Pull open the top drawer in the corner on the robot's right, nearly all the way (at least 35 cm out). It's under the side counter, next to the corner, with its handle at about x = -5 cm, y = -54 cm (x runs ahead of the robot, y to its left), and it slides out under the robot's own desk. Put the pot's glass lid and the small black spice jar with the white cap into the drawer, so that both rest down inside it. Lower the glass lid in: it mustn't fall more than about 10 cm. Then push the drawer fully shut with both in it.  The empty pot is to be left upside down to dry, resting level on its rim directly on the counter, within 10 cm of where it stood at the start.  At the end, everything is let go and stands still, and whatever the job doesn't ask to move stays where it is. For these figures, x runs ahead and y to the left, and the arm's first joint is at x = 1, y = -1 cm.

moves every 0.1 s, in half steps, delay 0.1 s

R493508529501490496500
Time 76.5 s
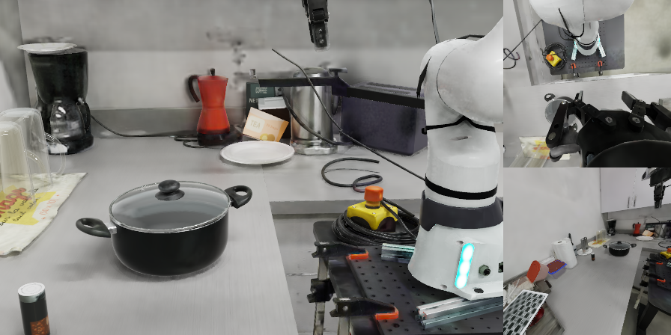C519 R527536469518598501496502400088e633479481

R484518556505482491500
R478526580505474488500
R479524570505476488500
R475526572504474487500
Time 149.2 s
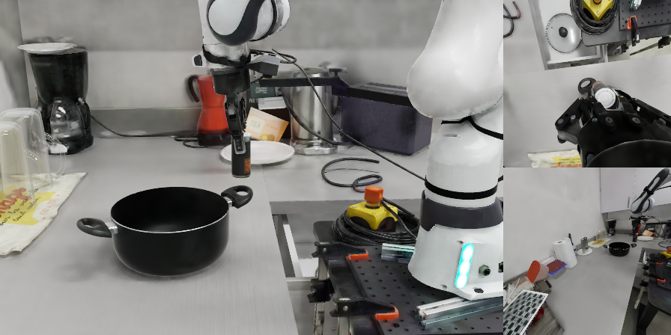C519 R496596547514599497493498400041e571467491

R560502558506490500490
R569504567506490500490
R559502554506490500490
R562502557506490500490
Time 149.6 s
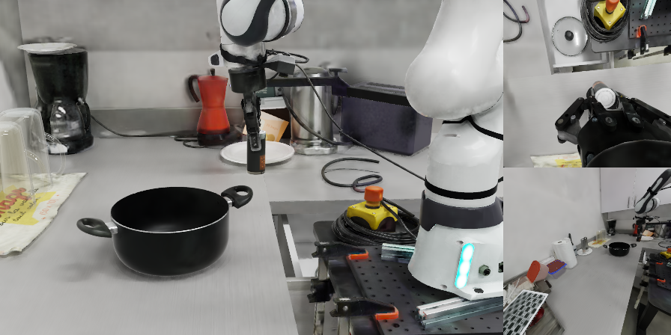C519 R504597555513599497496498400041e572467492

R562504560507490498490
R569506567507490498490
R557504556506490497490
R557514556504490498490
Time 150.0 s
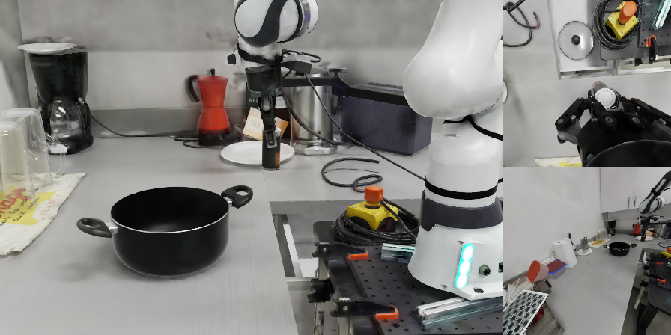C519 R514598565513599498499498400041e574467494

R558524559504490498490
R563534564504490498490
R552532553503492497490
R546548548503492497490
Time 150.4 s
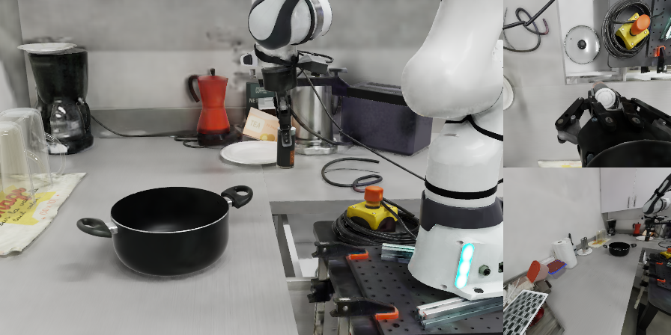C519 R521600572512599499501499400041e574468496

R540562545504492496490
R540576548504492496490
R533566538503492497490
R527574530501494499490
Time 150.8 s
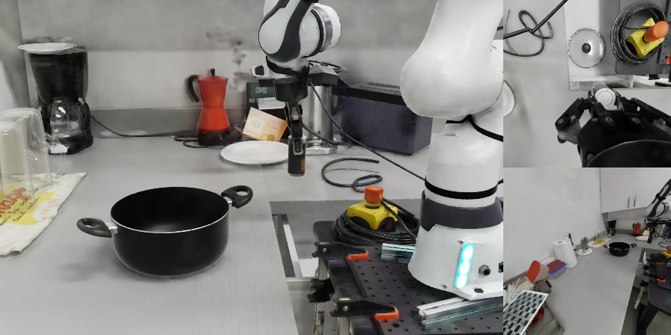C519 R528609578513599499503499400041e572470503

R521582525501494499490
R518592525503494497490
R513576518503494497490
R512582517503494497490
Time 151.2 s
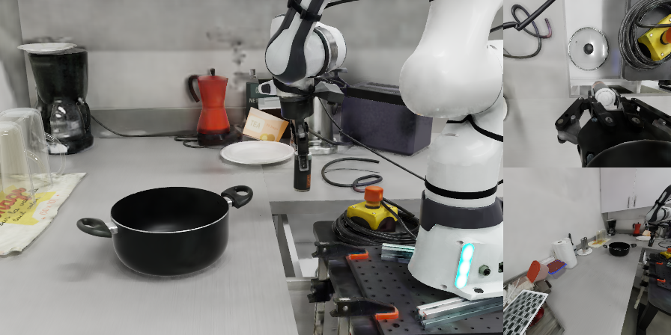C519 R531619580513599500504499400041e569473509

R511586518
R509594519
R506578517e461542554
R504584520e458550557
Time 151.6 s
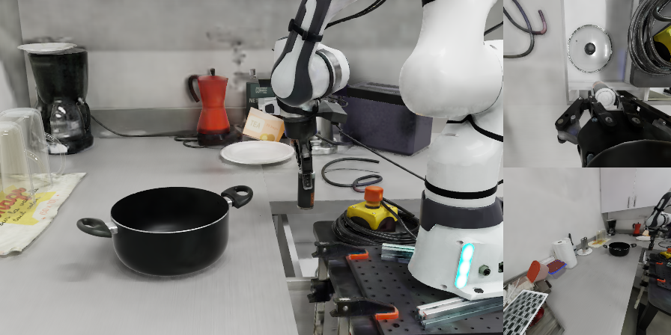C519 R533630581513599500505499400041e564478517

R501588520
R496598519
R495582514
R492588512
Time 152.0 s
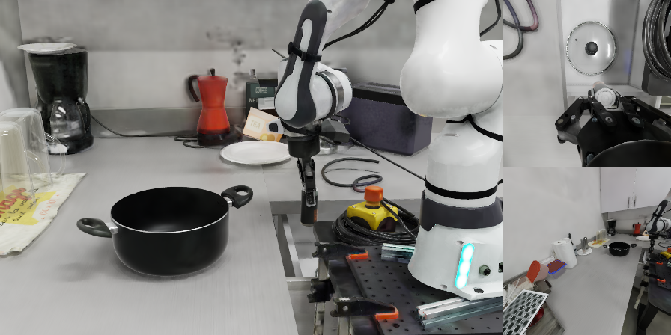C519 R535642582514599500505500400041e559484524

R489592512
R488602510
R489586509
R488590508
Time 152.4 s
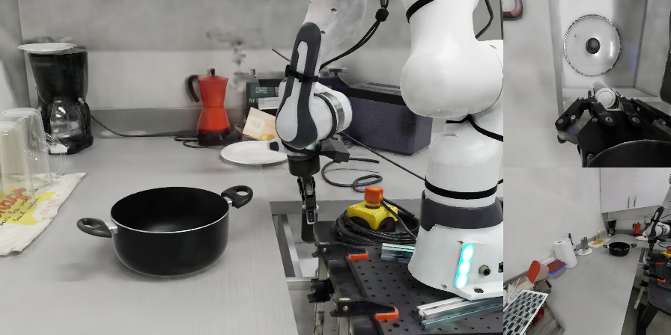C519 R536654583514599500505500400041e555492531

R488594508
R486598506
R486586506
R487582505
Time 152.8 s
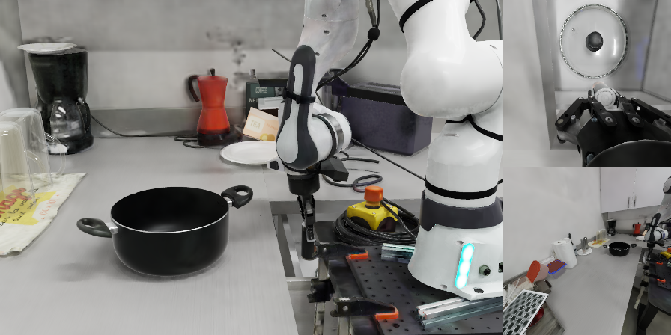C519 R536667583514599500505500400041e550502537

R486572503
R486564503
R486556503
R485548502
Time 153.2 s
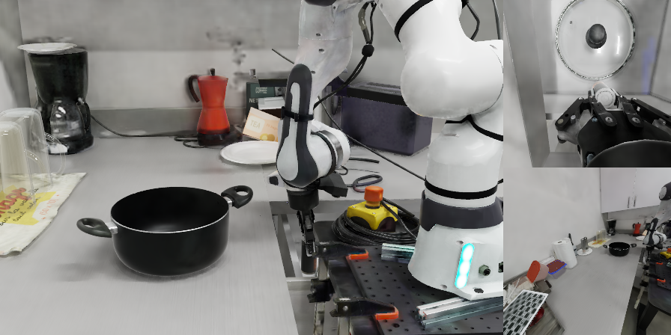C519 R536674584515599500506500400041e547509540

R486542501
R486538501
R487534499
R487532499
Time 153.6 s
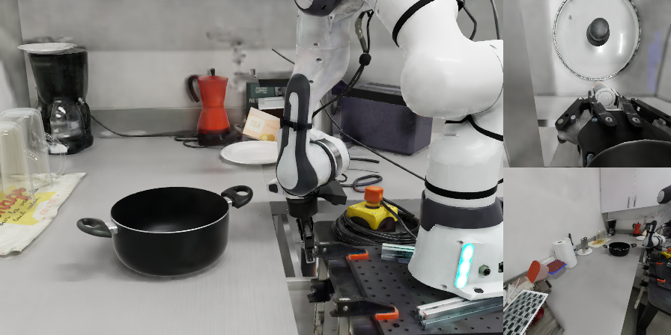C519 R536679584515599501506500400041e546513542

R487532496
R487528496
R487522496
R487518496
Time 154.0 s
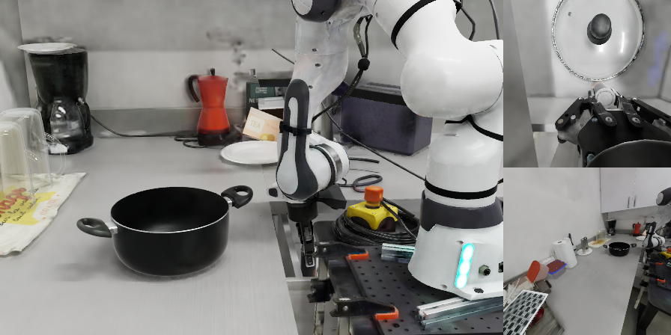C519 R536682584515599501506500400041e545516543

R487514496
R487512496
R488510495
R491508495
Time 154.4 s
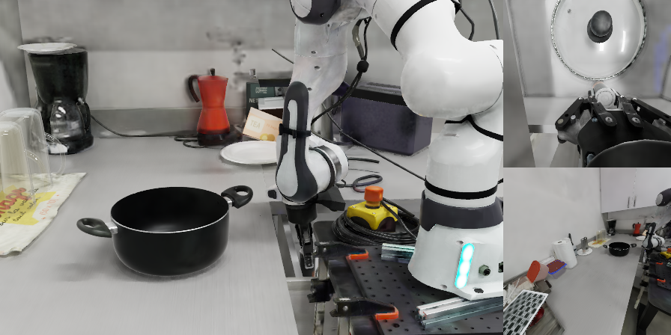C519 R535683584515599501506500400041e545517543

R494506497
R497502497
hold
hold
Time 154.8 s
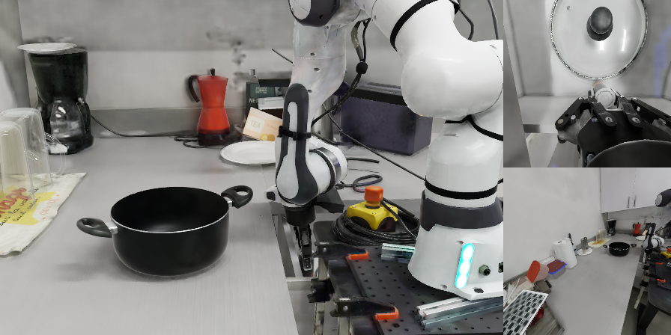C519 R534683584515599501506501400041e544518543

R499500499499500501519
R499500499499500501519
R499500499499500501519
R499500499499500501512
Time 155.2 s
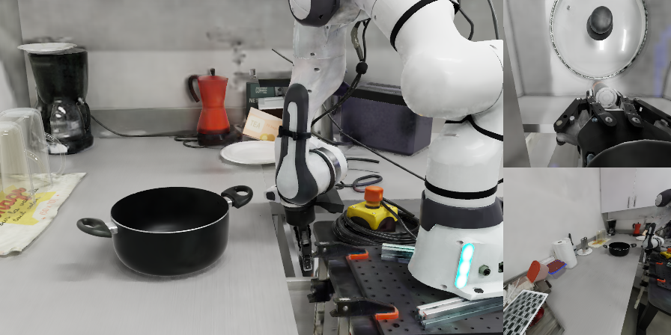C519 R534684584514599501506500400057e545518543

hold
hold
hold
hold
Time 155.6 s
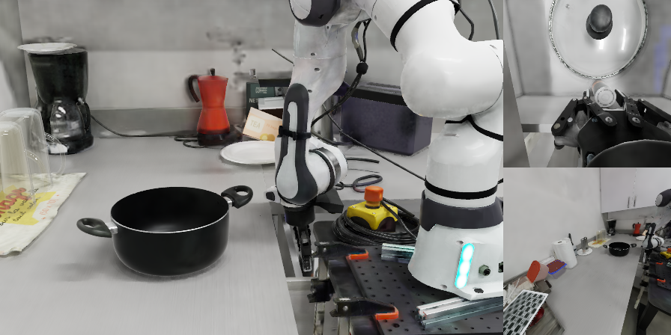C519 R534684584514599501506500400060e545518543

hold
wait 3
R500470500
R500442500
R499414499
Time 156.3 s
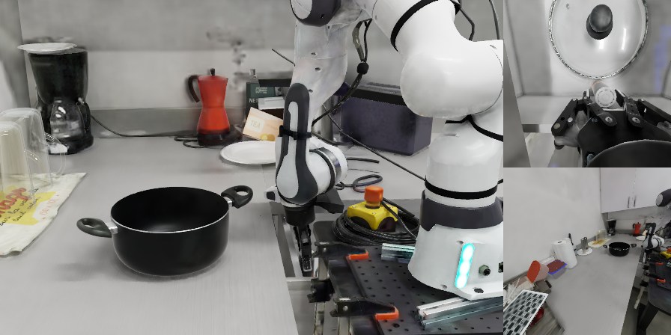C519 R534683584513599501506500400060e546517543

R500392492
R500364476494502497500
R500342462491502495500
R498328452488502495500
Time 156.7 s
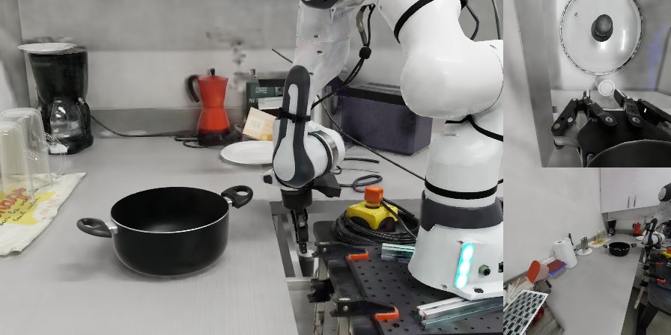C519 R532672586513599502506501400060e548508540

R504364455490502496500
R505364450490502496500
R512408454491502498500
R513442460491502498500
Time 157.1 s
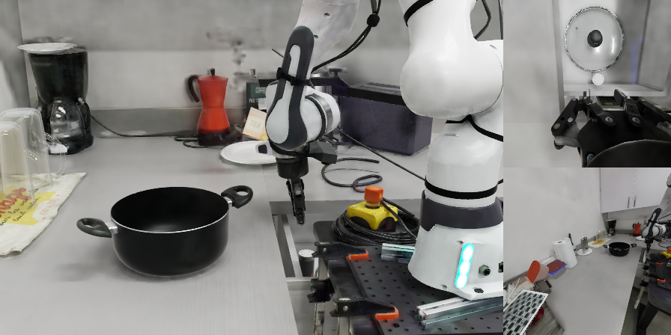C519 R530652584515599499506498400060e554493532

R513468466493502499500
R510486471494504500500
R509490476494504500500
R508490477
